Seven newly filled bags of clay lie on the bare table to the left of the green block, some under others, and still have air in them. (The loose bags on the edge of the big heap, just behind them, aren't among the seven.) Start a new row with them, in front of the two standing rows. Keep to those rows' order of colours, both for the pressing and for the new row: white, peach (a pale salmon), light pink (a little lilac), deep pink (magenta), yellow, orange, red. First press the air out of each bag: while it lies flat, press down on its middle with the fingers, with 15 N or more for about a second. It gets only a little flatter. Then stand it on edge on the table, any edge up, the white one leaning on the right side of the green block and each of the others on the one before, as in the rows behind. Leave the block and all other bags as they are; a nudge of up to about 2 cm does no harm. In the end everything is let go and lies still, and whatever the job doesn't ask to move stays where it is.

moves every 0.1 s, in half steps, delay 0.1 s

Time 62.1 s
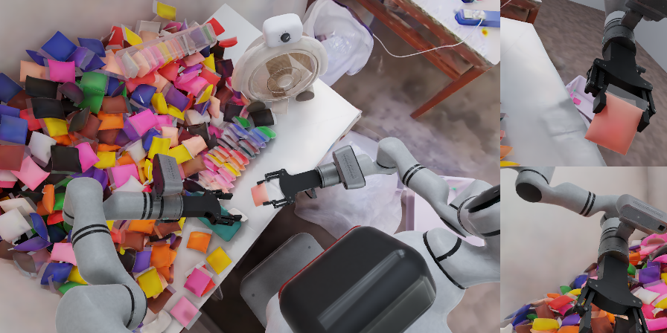C575 R506680279404504473473500596048e607647265 L489682271583556507537456418063e449617225

L503486490490488487500e532492534
L505484491493488487500e540488540
L503486490494488488500e550482553
L498490490495486491500e563468574
L499494489493486492500e571448593
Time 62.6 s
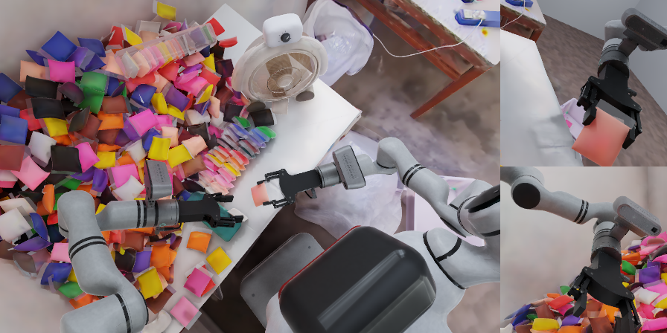C575 R506680279404504473473500596048e607647265 L490677270587547512538449423063e449621222

L496494492491482492500e567428602
L496496489489482491500e557412605
L501498486489484491500e542400601
L508498483488486490500e528396589
L514500483489492491500e511396576
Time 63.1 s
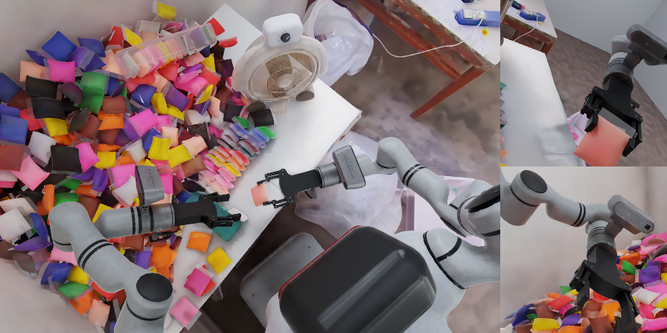C575 R506680279404504473473500596048e607647265 L488675270587545519543447427063e458627226

L510500490e493394563
Le485392560
Le482392560
Le481392559
Le481392559
L494506508488494496460
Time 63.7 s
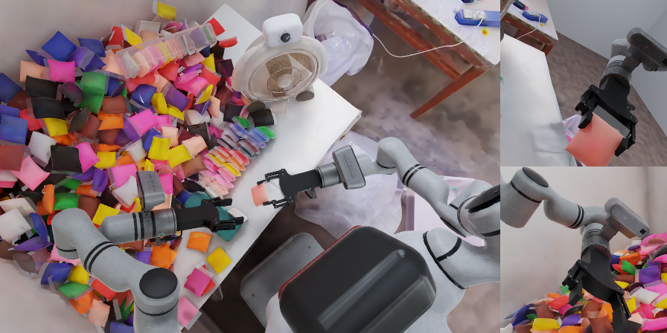C575 R506680279404504473473500596048e607647265 L490675269588543520543443430063e459626227

L486510514477488494460
L479510514469486493460
L481506508467486494466
L495480481469494488478e448462479
L514458454469504481493e470478486
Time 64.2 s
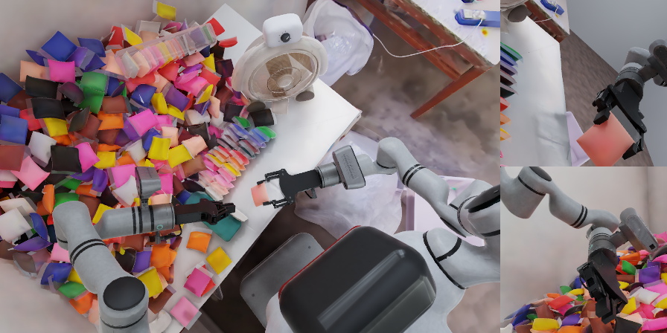C575 R506680279404504473473500596048e607647265 L489675269590540516543424451000e450620224

L524450442468508476500e481484492
L522452444468508479500
L520456449464504484500
L520462457463500488500e453428488
L509470469468494495500e467428496
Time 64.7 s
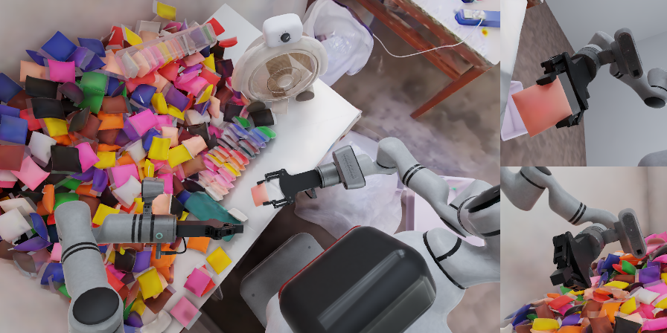C575 R506680279404504473473500596048e607647265 L496663255596526500526406477000e443613222

L512472482471492497500
L508484491484496500500
hold
L496502502
hold
